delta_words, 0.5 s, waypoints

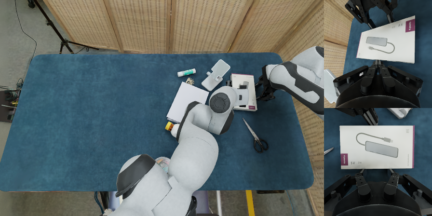R 481 841 412, -23 97 2, 8 0 100, 60. L 342 833 410, 43 75 50, 5 53 -84, 1. Camera 868, 0 93 36, 100 0 0

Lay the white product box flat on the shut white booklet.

R left 39 up 32 near 44 cw 5 tipleft 1 close 1 L left 21 up 33 near 39 cw 5 tipright 1 close 1
